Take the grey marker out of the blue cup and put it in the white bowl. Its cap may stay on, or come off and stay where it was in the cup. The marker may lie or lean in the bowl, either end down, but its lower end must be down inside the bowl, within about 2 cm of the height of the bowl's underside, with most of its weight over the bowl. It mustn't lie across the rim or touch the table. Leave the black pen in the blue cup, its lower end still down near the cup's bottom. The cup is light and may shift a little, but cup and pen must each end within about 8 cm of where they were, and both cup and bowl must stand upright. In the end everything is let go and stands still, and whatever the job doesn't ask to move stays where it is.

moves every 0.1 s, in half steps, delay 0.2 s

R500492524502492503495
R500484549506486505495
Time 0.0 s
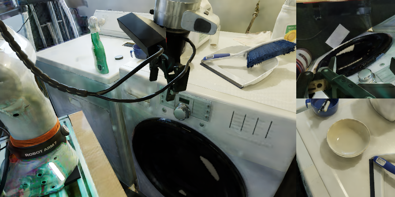C534 R502569354481598506458487590088e404458333

R502472596511472509487
R506460633515460514490
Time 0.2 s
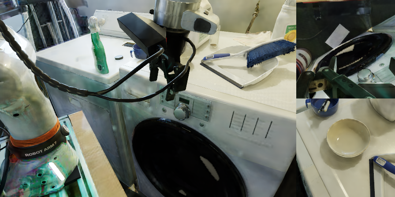C534 R502569355481598506457486589085e404458333

R510454662518452519483
R514454679520446520490
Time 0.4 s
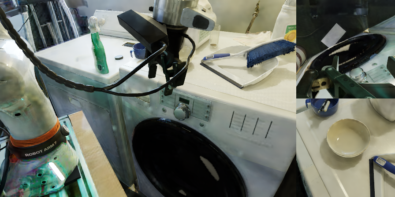C534 R501568359480598507453484587080e405458333

R516462685519444523483
R520468687519444523490
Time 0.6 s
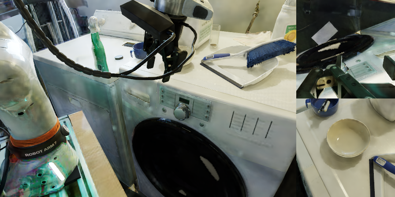C534 R500565371477597509444479580070e408458333

R521476689519444523484
R524482692519444523492
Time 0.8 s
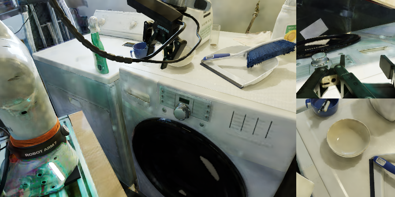C534 R500561388470595511433471568057e416457337

R524492692519444523486
R523498695519444523492
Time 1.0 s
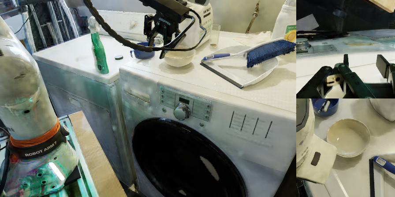C534 R500559402464593511426464557047e423456343

R524508696518446522488
R527514697518446522494
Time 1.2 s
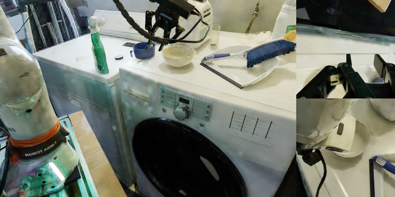C534 R500558415458590510420458544039e431457351

R527520682517450520491
R526524668516456518500
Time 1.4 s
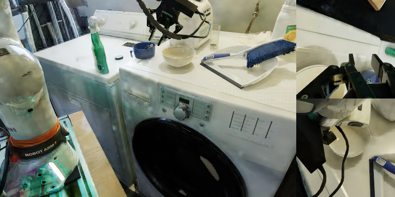C534 R500559429453588508417453531032e438460359

R525520632513466515500
R525514600511474512500
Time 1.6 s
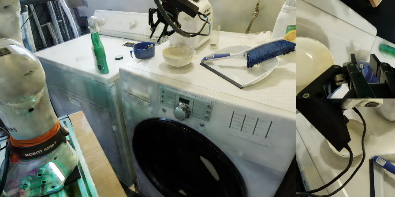C534 R501560439450586506416450522029e444463366

R521502561509484509500
R517492534506490508500
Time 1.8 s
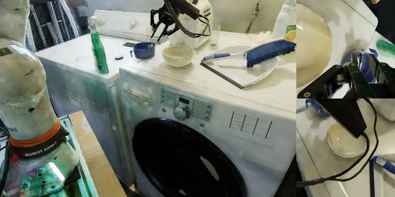C534 R501563452446584503416446511026e451470375

R511486519505496507500
R509484513503498505500
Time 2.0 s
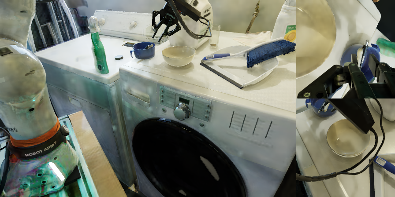C534 R502565456445583502417445507026e454473378

R507486510
R506488508
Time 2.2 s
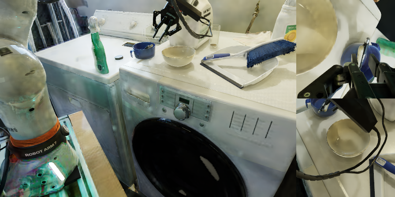C534 R503565456444583502417444506026e455474379

R506492505
R505496504
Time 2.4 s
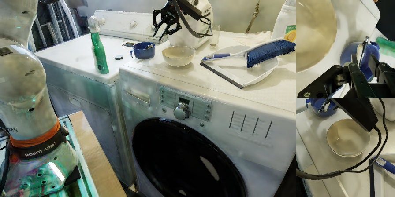C534 R503564457444583502417444505026e455474379

R504500502
hold
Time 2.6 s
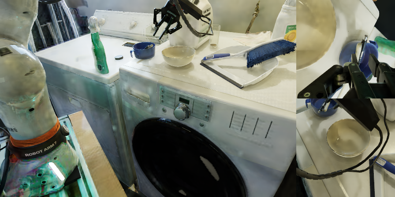C534 R503563457443582503418443505026e456474380

hold
hold
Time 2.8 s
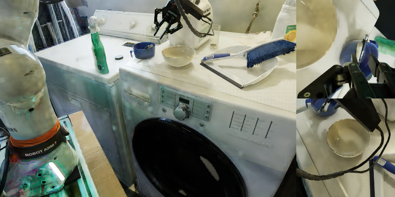C534 R504563457443582503418443505026e457475380

hold
hold
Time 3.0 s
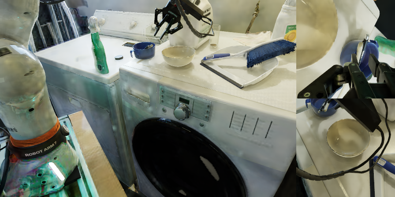C534 R504563458443582503418443505026e457475380

hold
hold
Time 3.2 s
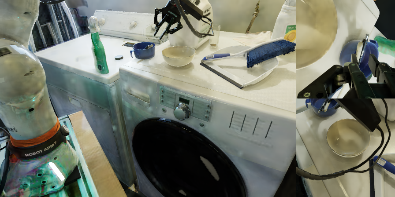C534 R504563458443582503418443505026e457475380

hold
R493506497
R487512495
R477524492
R470534489
R467544492
R467546494
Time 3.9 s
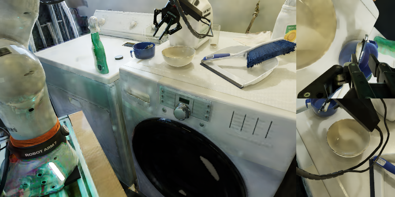C534 R503564458442582502419442504026e457475380

R468540496
R469534498504502495500
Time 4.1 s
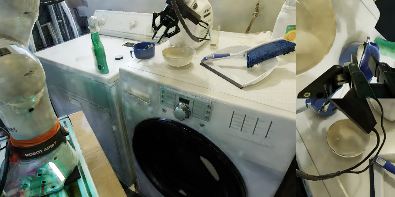C534 R501567457441581502419441505026e457475380

R473524497504502495500
R477516495504502495500
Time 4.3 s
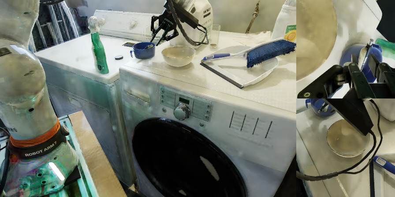C534 R500570457441581502419441505026e456475380

R483508493504502495500
R488504494504502495500
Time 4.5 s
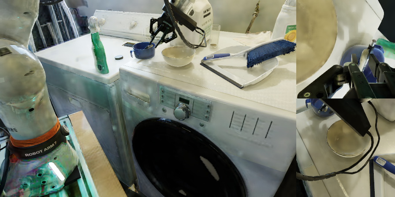C534 R498572458441581502419441505026e456475380

R489502495503502493500
R491502494
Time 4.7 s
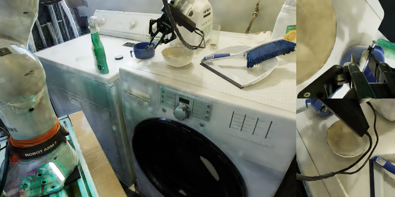C534 R497573458441581502419441505026e456475380

R491502494
R490502493
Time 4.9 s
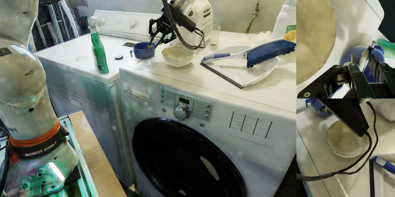C534 R498573458442581503419441505026e455474380

R490502493500500497474
R495504493500500500474
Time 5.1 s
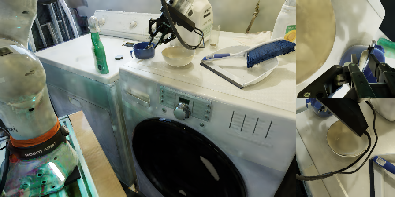C534 R497573458443582503418443505026e455473379

R501504494500500500478
R503504498498500501488
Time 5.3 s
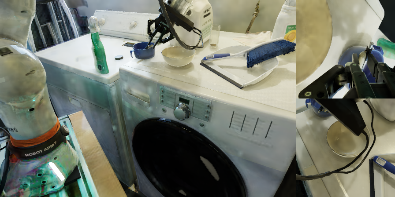C534 R496573457443582504418443505017e453473379

R504504499498500501490
R503504500498500501490
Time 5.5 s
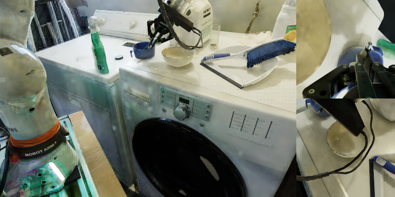C534 R496573457443582504418443505010e453472378

R503504500498500501490
R503504500
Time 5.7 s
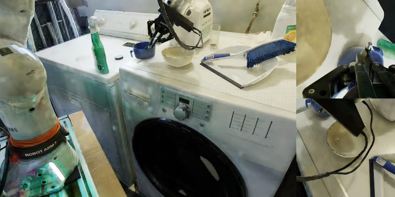C534 R496573457443582504418443505010e453472378

R503504500
R501504502
R501504502
R503488498500498497490
R504472495502496496490
R510438486505492489490
R514402478507488483490
R535378453510482469490
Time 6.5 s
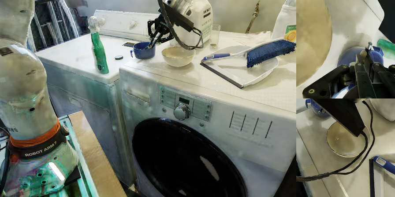C534 R496573457443582504418443505010e453472378

R552366431511476460490
R574396408514472454490
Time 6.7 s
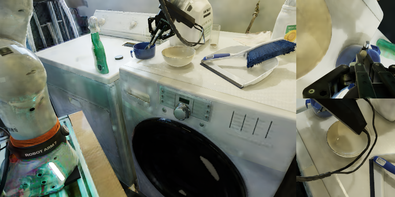C534 R498568456447585505415447501010e451470376

R589434390515470452490
R600476382517470451490
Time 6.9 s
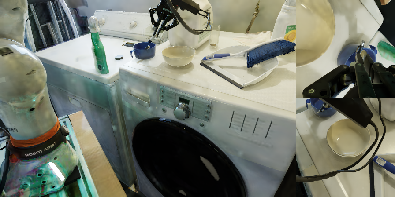C534 R503558452455589504411455495010e447467372

R606502380518470450490
R598516389516472454490
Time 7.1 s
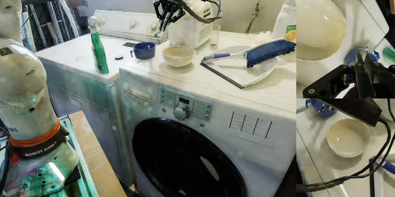C534 R508553447463593505408464489010e444464368

R587518398515472455490
R564514420512476465490
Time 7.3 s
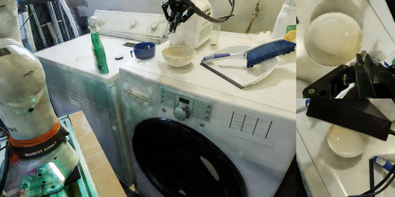C534 R518553439474596507405476481010e442462364

R545508439508482470490
R520500463505488479490
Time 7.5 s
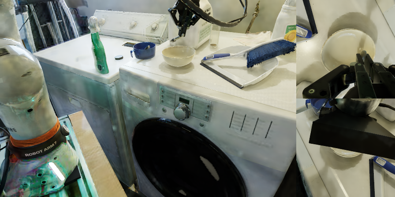C534 R526556431483598510404486474010e440461360

R508492480502492486490
R499488488500494490490
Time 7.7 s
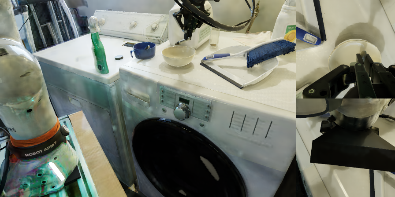C534 R531558426491599512405495469010e439460358

R499486491501496492490
R499486491500496493490
